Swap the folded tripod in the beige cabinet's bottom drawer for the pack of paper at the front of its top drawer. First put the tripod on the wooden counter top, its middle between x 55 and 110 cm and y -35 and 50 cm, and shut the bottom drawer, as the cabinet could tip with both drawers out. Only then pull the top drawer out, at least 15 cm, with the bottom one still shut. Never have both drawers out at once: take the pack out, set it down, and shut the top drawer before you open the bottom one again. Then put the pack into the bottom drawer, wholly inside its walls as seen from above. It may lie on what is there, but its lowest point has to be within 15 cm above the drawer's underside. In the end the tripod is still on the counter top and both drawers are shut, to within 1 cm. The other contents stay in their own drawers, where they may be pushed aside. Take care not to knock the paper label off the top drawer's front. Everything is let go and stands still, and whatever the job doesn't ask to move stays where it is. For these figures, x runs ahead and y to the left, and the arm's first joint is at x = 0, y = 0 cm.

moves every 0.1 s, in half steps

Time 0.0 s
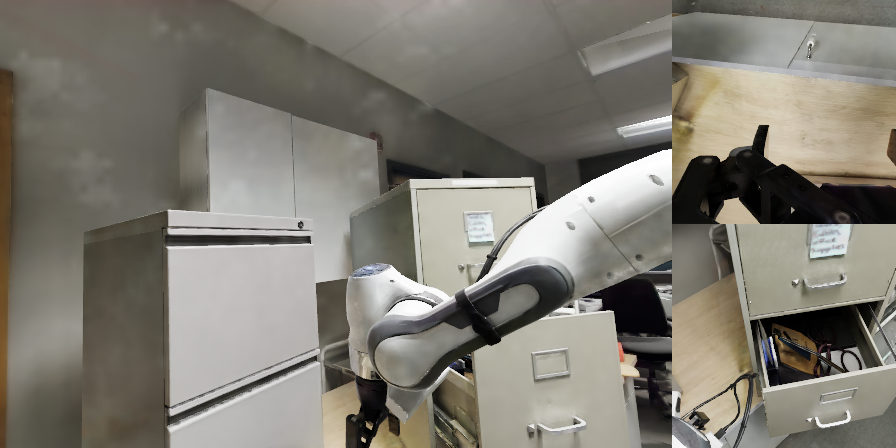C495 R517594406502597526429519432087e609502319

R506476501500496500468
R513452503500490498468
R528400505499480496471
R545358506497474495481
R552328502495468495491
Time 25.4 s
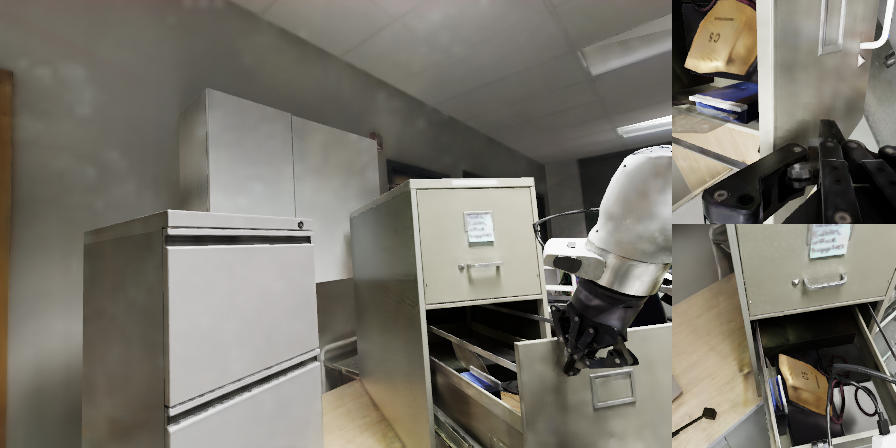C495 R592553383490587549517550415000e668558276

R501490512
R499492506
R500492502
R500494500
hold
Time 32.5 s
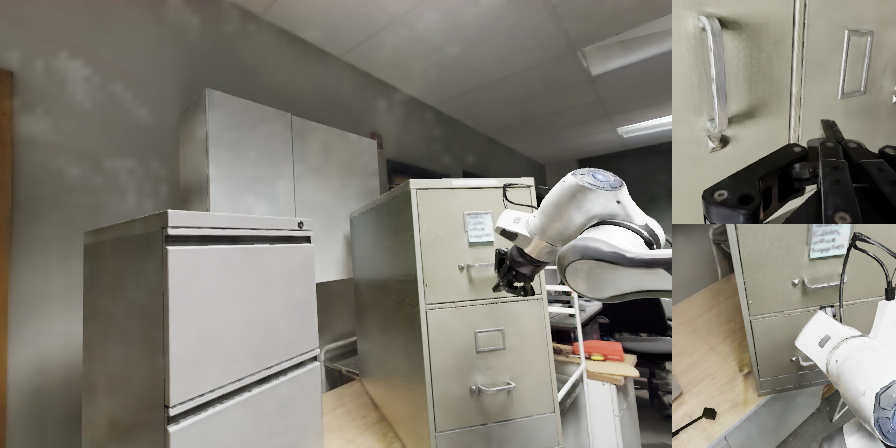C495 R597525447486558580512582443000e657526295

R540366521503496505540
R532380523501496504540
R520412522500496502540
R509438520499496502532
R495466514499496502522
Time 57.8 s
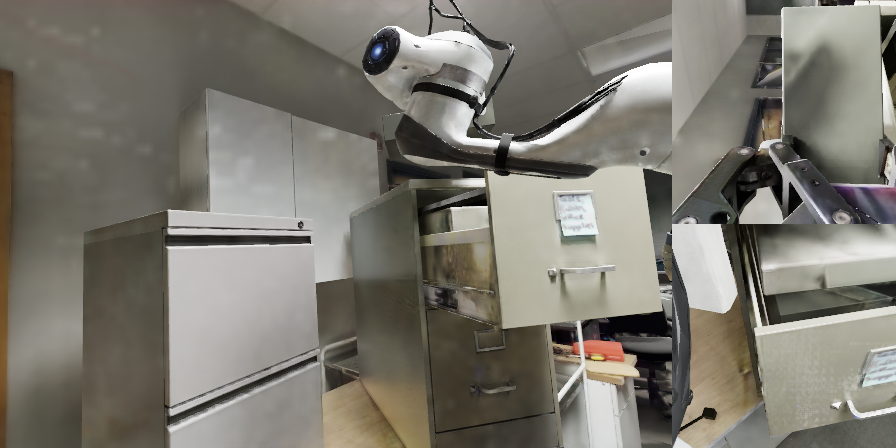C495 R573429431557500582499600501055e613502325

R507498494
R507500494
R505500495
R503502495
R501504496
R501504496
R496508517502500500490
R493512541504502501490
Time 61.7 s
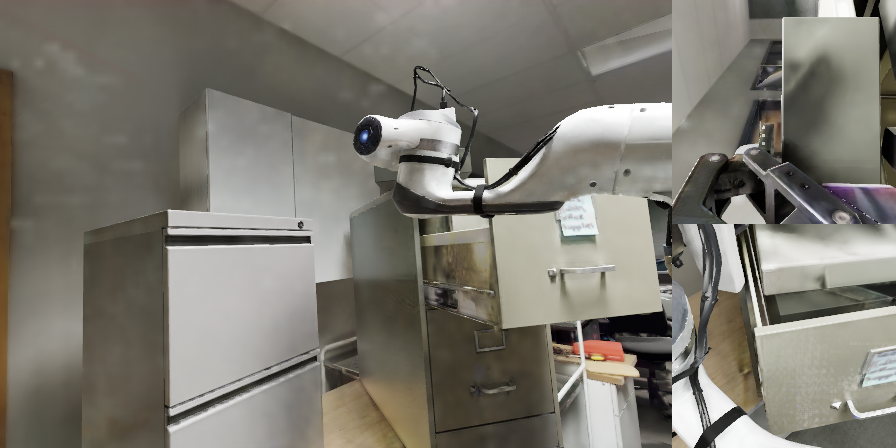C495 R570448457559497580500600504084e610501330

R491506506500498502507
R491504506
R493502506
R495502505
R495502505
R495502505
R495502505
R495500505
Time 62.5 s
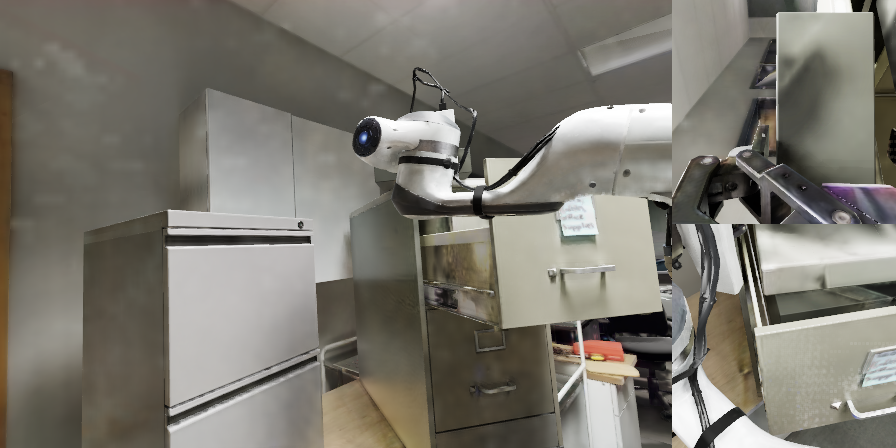C495 R570449457559497581499600504087e610501330

R497500505
R499498504
hold
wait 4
R493498481
R489498464
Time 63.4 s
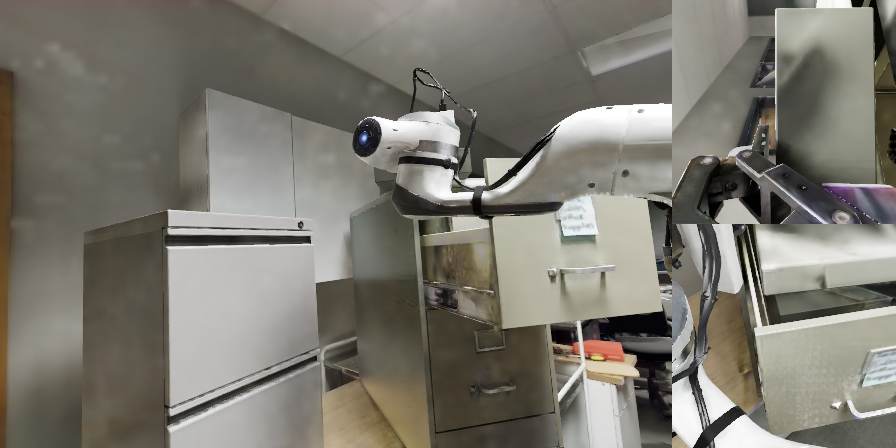C495 R569449457558497581499600504087e610501330

R478500425
R473502391
R470510359489500497500
R471518340480498495500
R474528325467494490500
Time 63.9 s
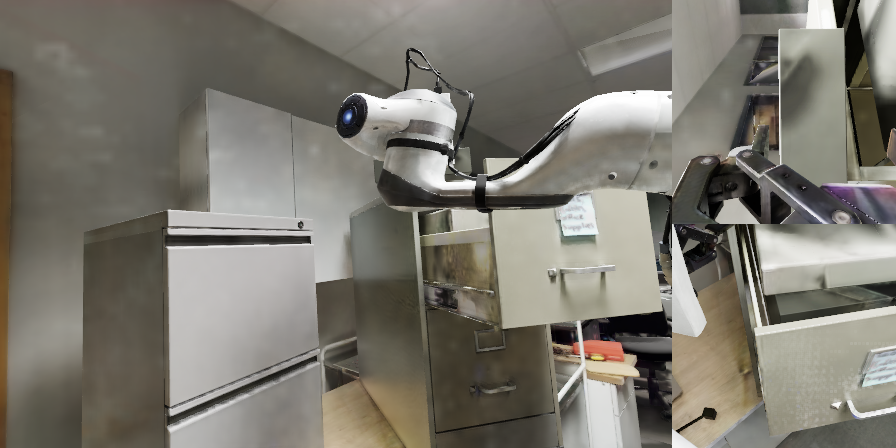C495 R561449438557502582497600499087e611501326

R476534317456490488500
R483540311451488485460
R487544312449486486460
R507554319452482489460
R523562325455480492460
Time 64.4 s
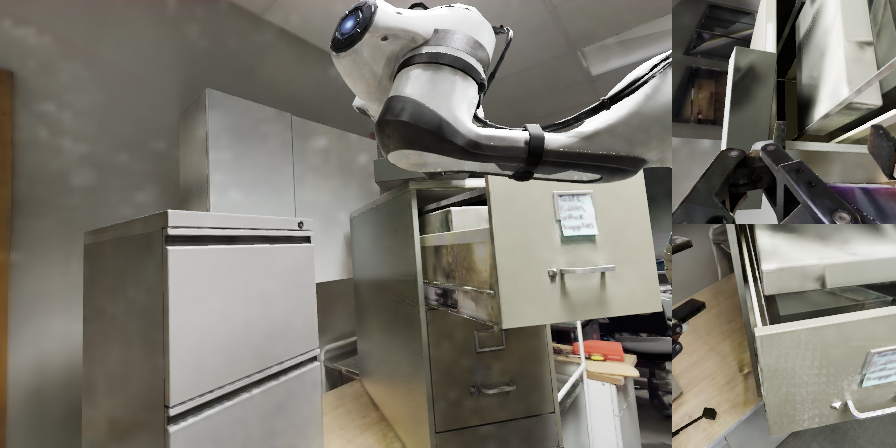C495 R555458404549525583503595470059e618502320

R548574334462476495460
R566582340467474498460
R608586377473476498460
R644588413479480497464
R668578479486488493474
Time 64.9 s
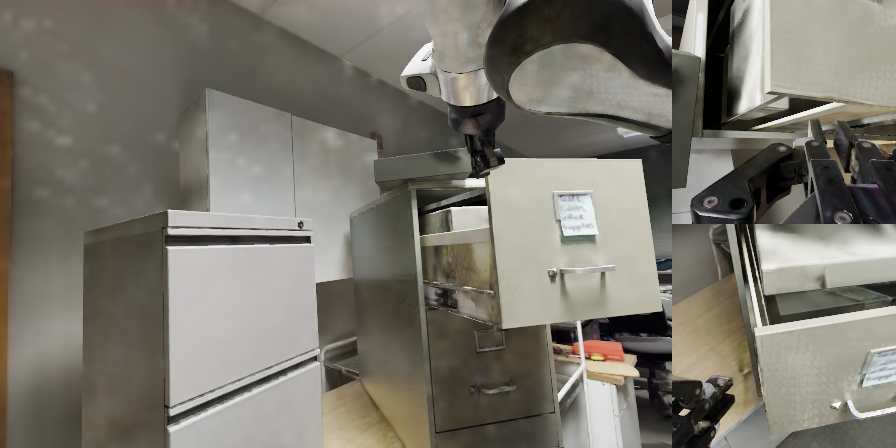C495 R563469381535544583506587452016e633506315

R677572533490494492484
R631558563496498491493
R577546572498498492500
R533530552502498491500
R512516532504498491500
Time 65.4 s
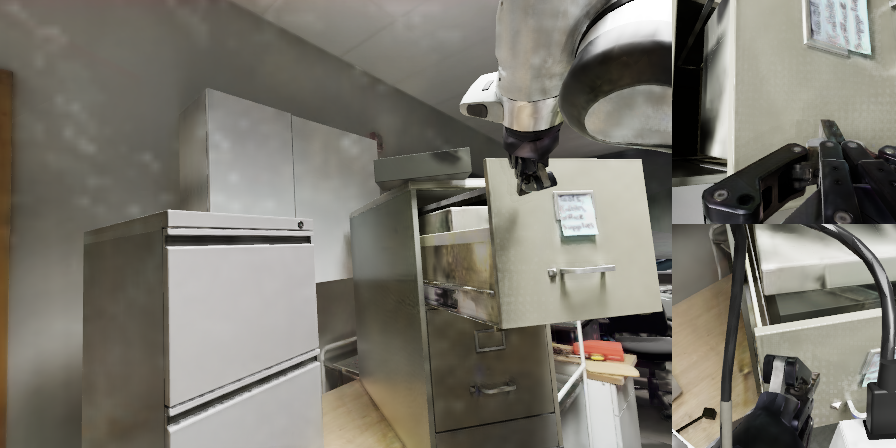C495 R585478389533549580507584446000e652515314

R506506515506500490500
R508498506506500492500
R511496503506500492500
R513494503506500492500
R513494503506500492500
R513494503506500492500
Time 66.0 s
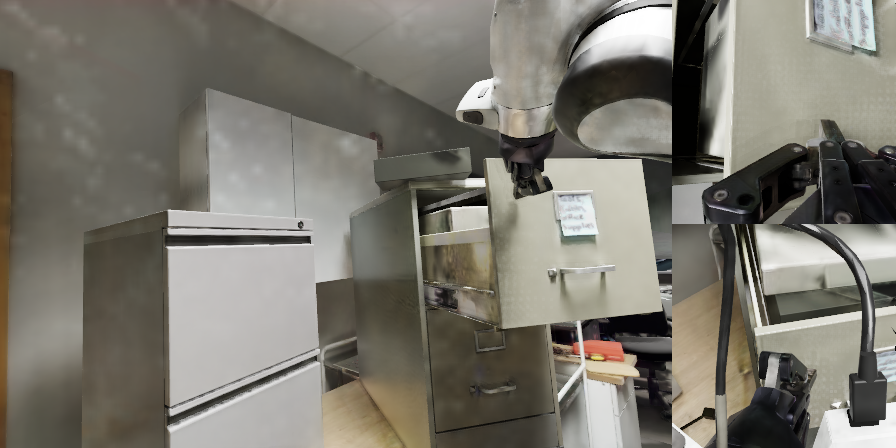C495 R584479391534548581508584446000e652516314

R511496502505500495500
R508498498
R505500497
R503500497
hold
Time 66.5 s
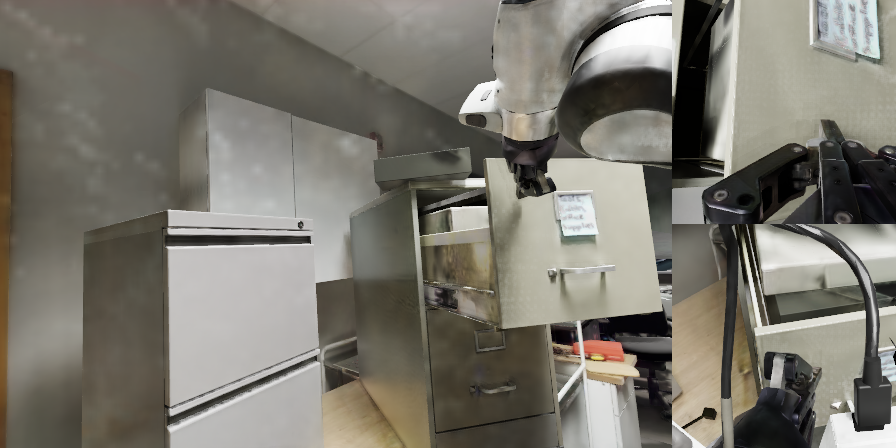C495 R586479391535546582510585448000e653516314

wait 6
R498498509
R496498517
R493498531
R492500541
R488500561500500500500
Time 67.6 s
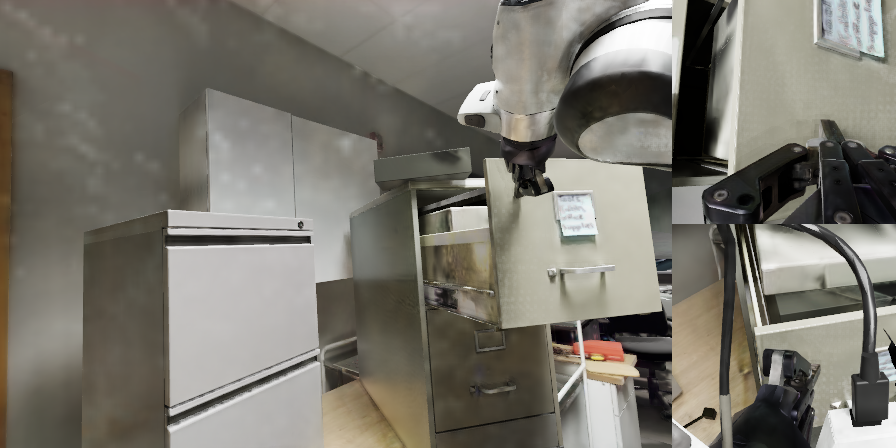C495 R585478392534545582510585449000e653516314

R483500582502500501500
R480500604
R477500617504500501500
R477500623
R476500621506500501500
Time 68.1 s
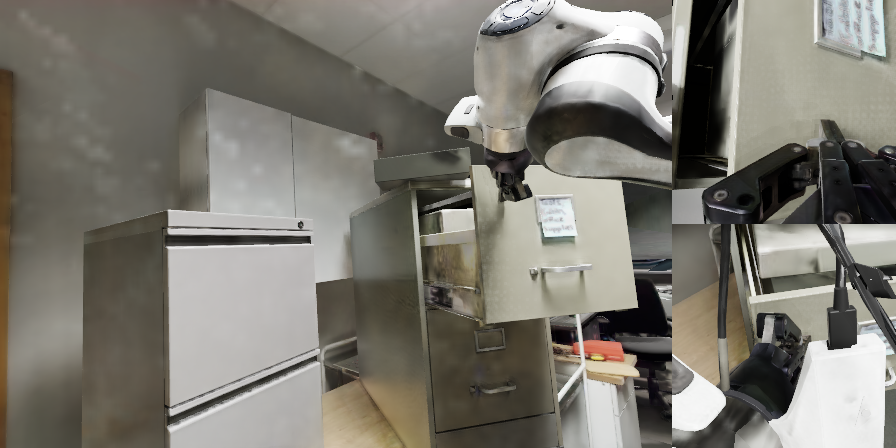C495 R583479402534545583510586450000e652515316

R477500617507500502500
R477500615507500502500
R478498610505502505500
R478498610505502505500
R478498610505502505500
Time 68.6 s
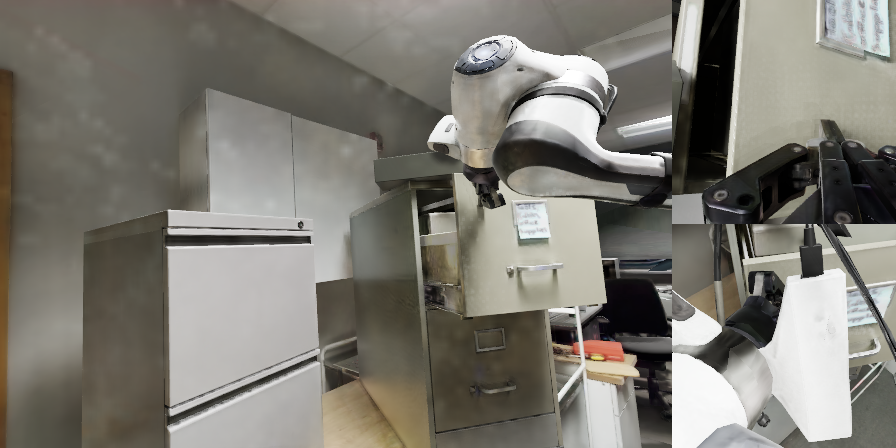C495 R580479419532541585512587453000e649513320

R478498610506502507500
R478498612506502507500
R478498612506504507500
R478498612506504507500
R478498612506504507500
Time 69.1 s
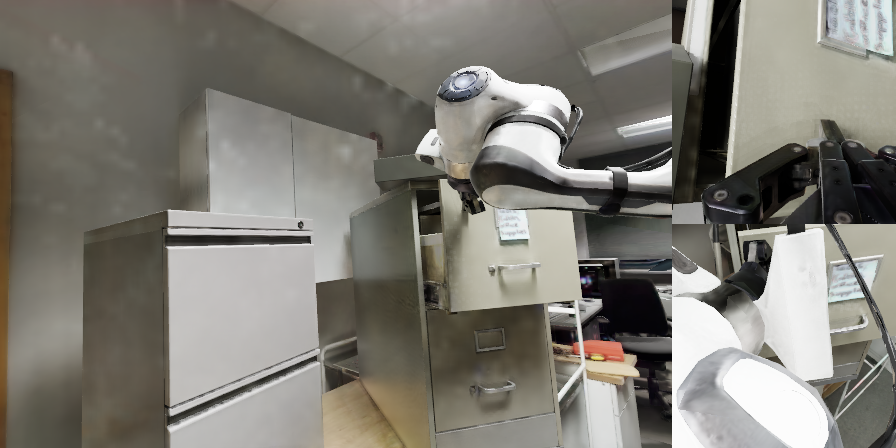C495 R577479434531539587512589456000e645511323

R478496612506504507500
R478496612506504509500
R478496612506504509500
R478496612506504509500
R477496609506504507500
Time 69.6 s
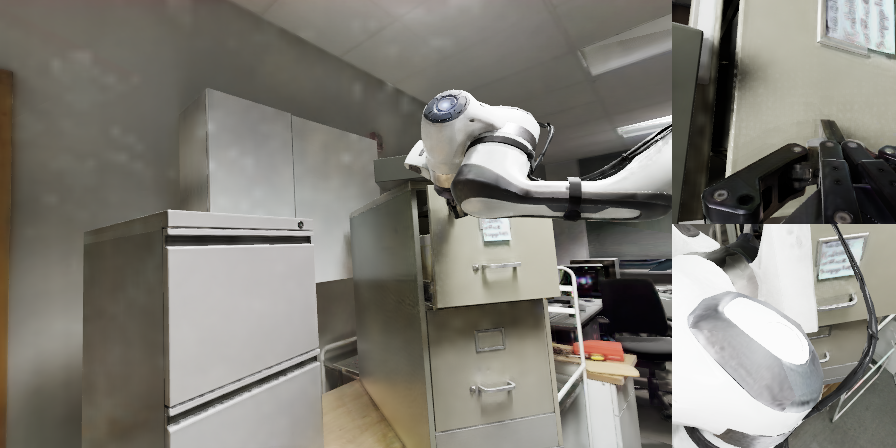C495 R574479449530537588511590458000e640508327

R480496602506504507500
R483496589506506507500
R485496574506506507500
R489496563504506507500
R489494554503504505500
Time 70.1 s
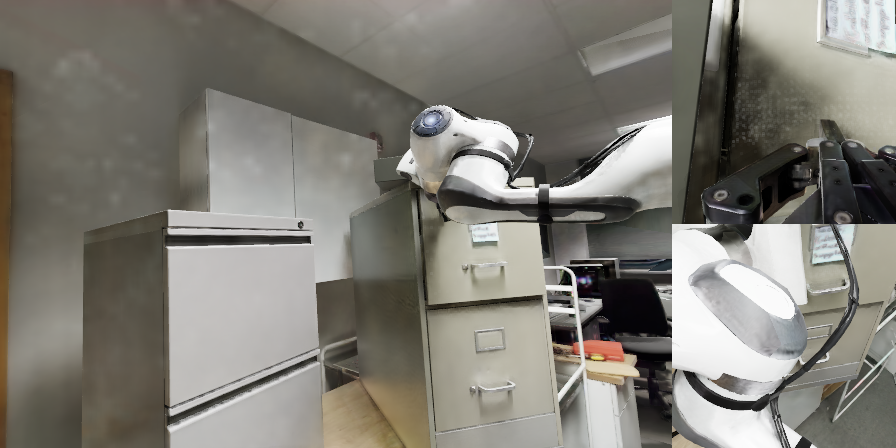C495 R572479460530536588511591459000e634506330

R490494550503504505500
R492494543504504507500
R492494543504504507500
R492494543502502508500
R492494541502502508500
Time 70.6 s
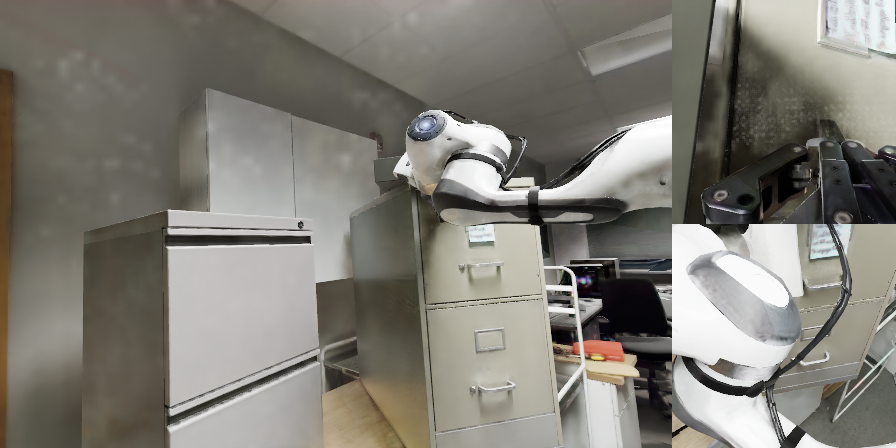C495 R571479463531536588511591460000e632505331

R492494541502502508500
R493494539502502508500
R493494539502502508500
R493494539501502506500
R493494539501502506500
R493494539503502505500
R493494539503502505500
R493494539503502505500
R493494539503502505500
R493494539503502505500
R497498513501502506500
R503502487499502504500
R517514434495502505500
R529526382491500504500
R553566362482490511500
